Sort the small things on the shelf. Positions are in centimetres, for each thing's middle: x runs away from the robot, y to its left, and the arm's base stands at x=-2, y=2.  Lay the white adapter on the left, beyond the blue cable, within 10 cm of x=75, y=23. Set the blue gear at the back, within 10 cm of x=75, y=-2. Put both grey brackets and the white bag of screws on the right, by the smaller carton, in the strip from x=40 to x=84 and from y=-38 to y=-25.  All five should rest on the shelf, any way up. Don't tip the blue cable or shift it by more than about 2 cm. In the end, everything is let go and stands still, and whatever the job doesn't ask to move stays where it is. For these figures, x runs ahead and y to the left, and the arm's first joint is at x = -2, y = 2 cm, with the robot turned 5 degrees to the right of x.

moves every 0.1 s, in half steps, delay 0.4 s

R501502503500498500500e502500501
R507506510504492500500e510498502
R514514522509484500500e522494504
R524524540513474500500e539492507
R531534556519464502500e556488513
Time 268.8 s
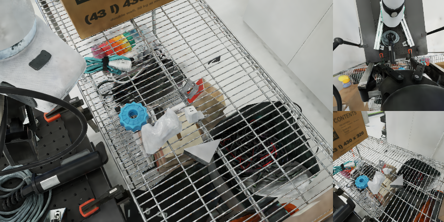C566 R446596289473596490464499593089e360487253

R538544571523456502500e573488518
R544552580525450503500e588488525
R551560585528444502500e597490534
R553568591529438500500e604492542
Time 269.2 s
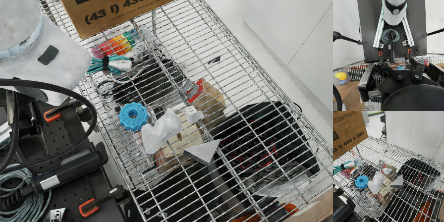C566 R447598291474596491456497590089e362486254

R556576592528434497500e608498552
R556582592526432497500e608502561
R556588592525430494500e608510570
R556594588523430493500e604516579
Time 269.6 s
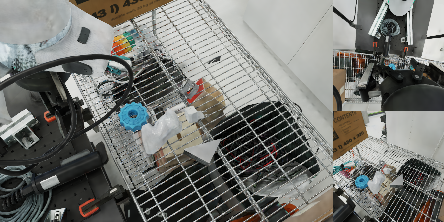C566 R453606304477597496432487572089e373485258

R556598583520430490500e599522586
R554600574517430488500e592528591
R551600570513430486500e582534593
R547598564509432485500e573538595
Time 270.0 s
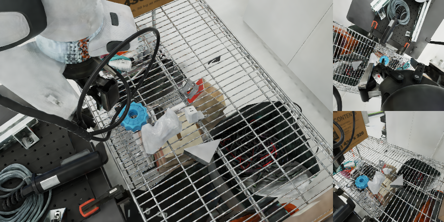C566 R459616315480598500413482547089e385485264

R548592553506436483500e560540594
R546586543504440482500e552542588
R544576534501446483500e542542581
R540566527500452485500e532538572
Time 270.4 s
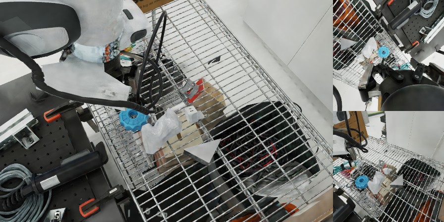C566 R466630325486599503402486513089e397488276

R535554520498458486500e524534562
R530542516499468488500e517528550
R524528511500478491500e511520534
R519514507501486494500e506512520
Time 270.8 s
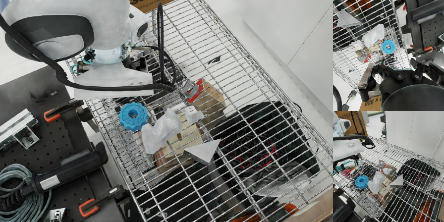C566 R470642332493600501402494483089e404493287

R514506502502492496500
R511500501
R509498500
R509500500
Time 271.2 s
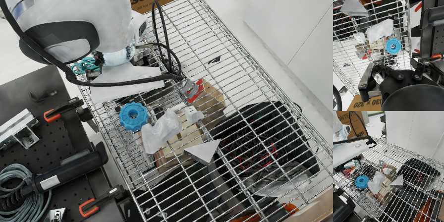C566 R473649334498600499405498468089e407497294

R506500501
hold
hold
hold
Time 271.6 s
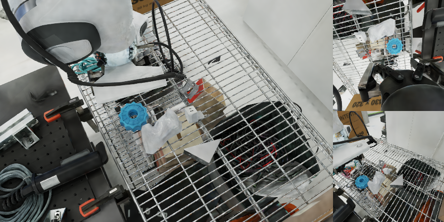C566 R474649334499600500406499466089e408498295

hold
hold
hold
hold
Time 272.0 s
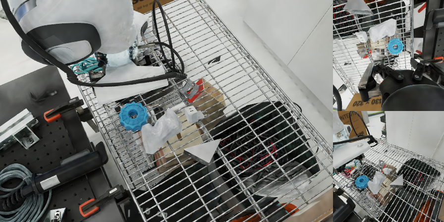C566 R475649334500600500406500466089e408498295

R502526501
R505552504
R503576503
R499592506
R500598504
R502598505
R504584506
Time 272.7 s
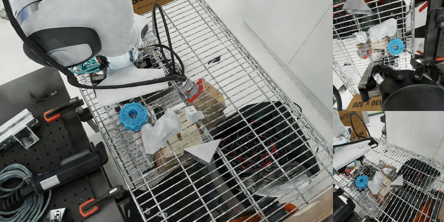C566 R475652334500600500406500466089e409499297

R504572506
R510552493
R514538480
R516522466
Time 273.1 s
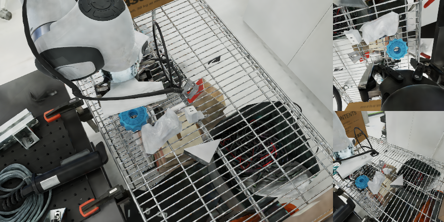C566 R475665334500600499406500466089e415507304

R518512457
R513504468
R505500480
R496498494504500502460
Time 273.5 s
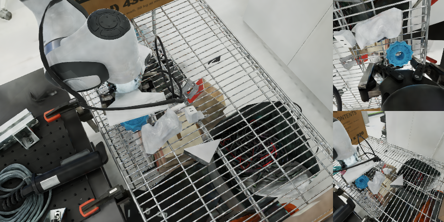C566 R476674332501600498406500465089e420513306

R492498503504500502460
R489498506504500502460
R489498506504500502460
R489498506504500502460
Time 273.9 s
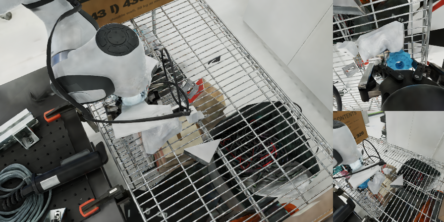C566 R479675326500600499406500466087e424514304

R489498506504500502460
R480472504
R472446503
R473418501
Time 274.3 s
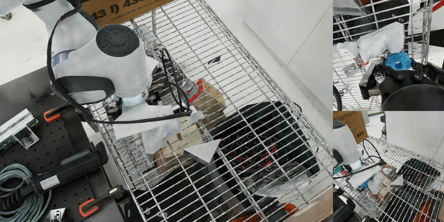C566 R480675326501600499406500466082e424513304

R476394500
R478380496
R476376491
R475404488497502505490
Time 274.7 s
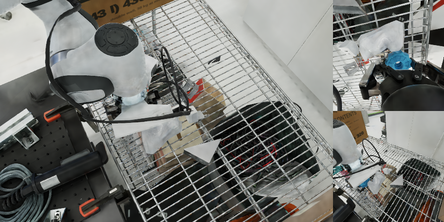C566 R479673327501600500406501465082e423512303

R471436487497504505490
R472466485495504506490
R474484486495504506490
R480488486495502506490
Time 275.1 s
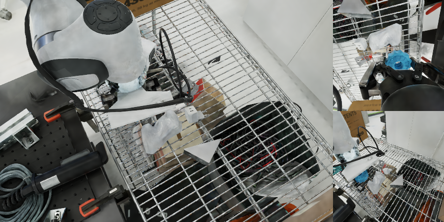C566 R480660328502600502407503464082e416504299

R483488490496502505490
R486486491
R491486496
R495490497
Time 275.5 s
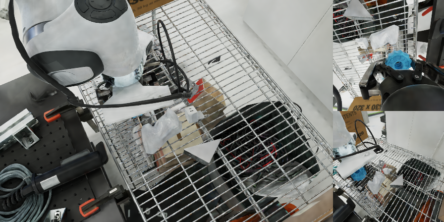C566 R478655328502600502406502465081e412500296

R498494499
hold
hold
R502504501
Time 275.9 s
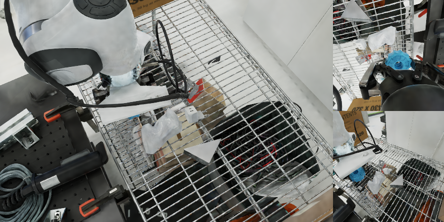C566 R476654327500600500406500466081e411499295

R502504501
R502504501
R502504501
R502504501
R502504501
R502504501
R530504507500506500490
R558504514500510500490
R585504522500514500490
R605506525499516502490
R607510526499516502490
R612512525499516502490
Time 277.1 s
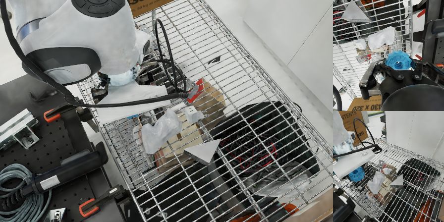C566 R477653327500600500406500467081e411499295

R611514527499514502490
R608516528499514502490
R608516528499514502490
R610516529499514502490
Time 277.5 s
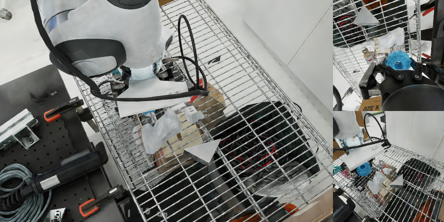C566 R489652329501600500404501473081e415502297

R606516529501514503490
R609518531501514503490
R609518531501516503490
R607518530501514503490
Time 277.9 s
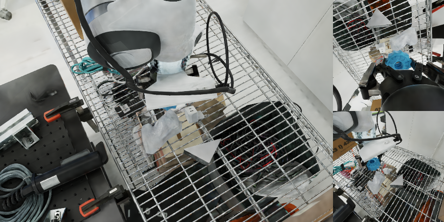C566 R502652332501600500402501479081e420508300

R608520533501514503490
R608520533501514503490
R606522532501514503490
R606530532501514503490
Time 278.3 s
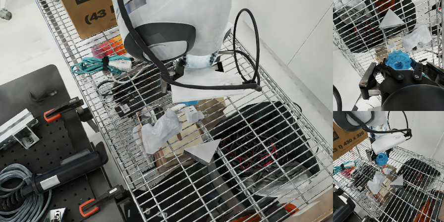C566 R516651335501600499401501486081e426515303

R607540535503514503490
R604546533503514503490
R588568530504516502490
R569586528504518502490
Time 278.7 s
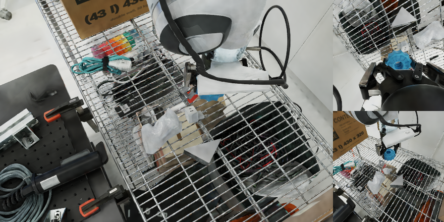C566 R530651338501600499400501492081e433524305

R545578526504514502490
R527580523505512503490
R516572523507512503490
R511566518507512503490
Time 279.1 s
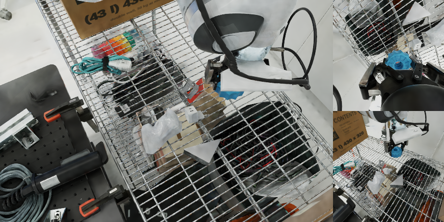C566 R542654340501600498400501499081e440536305

R508558515507512503490
R507552514507508503490
R507546514507506503490
R507542514508504502490
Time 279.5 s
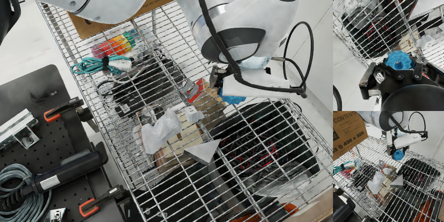C566 R546664342501600497400501505081e443546306

R505540513508504502490
R505538513508502502490
R505536513508502502490
R507536514508502502490
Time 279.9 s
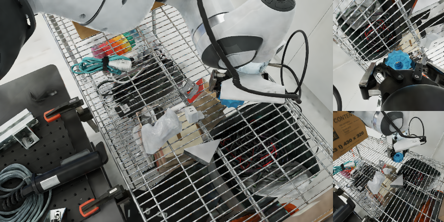C566 R546669342501600496400501507081e444551306

R507532514510504502490
R505528513510504502490
R504524515510504502514
R502520514510502502507
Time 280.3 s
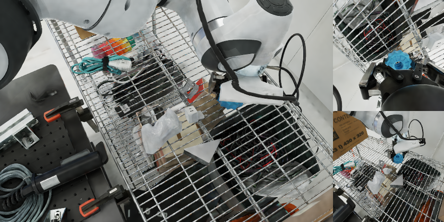C566 R546672342500600496400501507081e445553306

R501520516510502502507
R501520516510502502500
R501518512508502502500
R502514505
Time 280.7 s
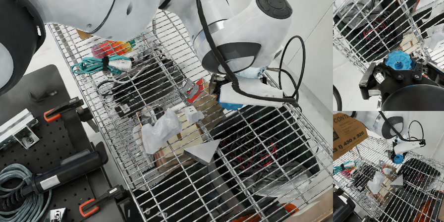C566 R547673341501600496400501508084e445554306

R503508503
R504502502
hold
hold
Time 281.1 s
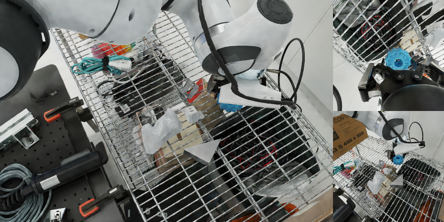C566 R547675343499600499400499510089e446556306

hold
hold
R498472499
R498446499
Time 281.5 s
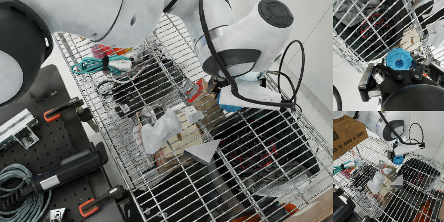C566 R547675343499600501400499509089e446557305

R494420499
R486400498
R460400497496516505500
R435406494495532506500
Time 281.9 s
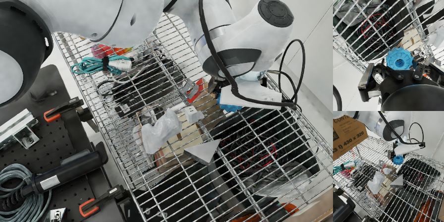C566 R548675344500600501400500509089e446556305

R406428498494546508500
R386448502494552508500
R377468503494552508483
R383480501494546504483
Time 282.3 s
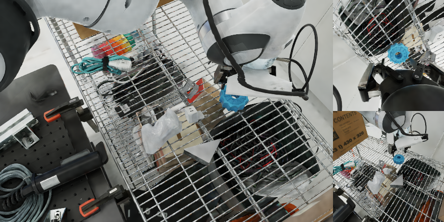C566 R550663346503600503401503511089e444550305

R394486495494540504486
R410486489495534502500
R433484482495524502500
R444484483497524501500
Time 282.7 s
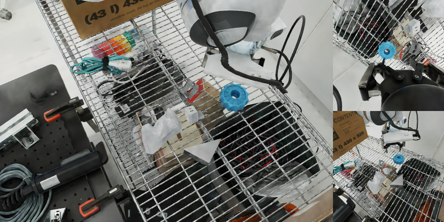C566 R539657350501600503405500531080e438539309

R450484484497524501500
R454484485497524501500
R455484488496522500500
R459484490496520498500
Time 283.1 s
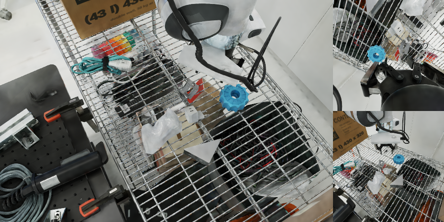C566 R529658353500600501410499543071e432533313

R460484490496518498500
R461484489498518499500
R464484488497518501500
R471482487497514501500
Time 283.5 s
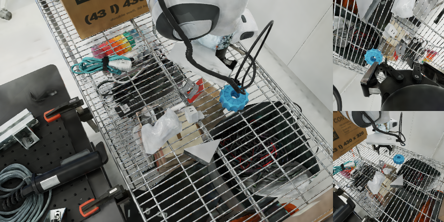C566 R525658353500600501414499551071e430531314

R476482485497510501500
R481482484498508499500
R481484484498508499500
R483484485498508499500
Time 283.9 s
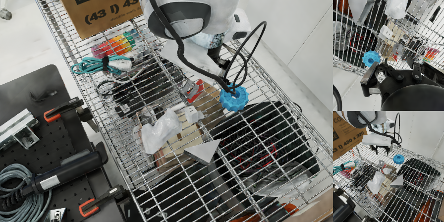C566 R522658354500600501417499555071e428529315

R482484487497508501500
R483486490497506501500
R486490491
R492494494
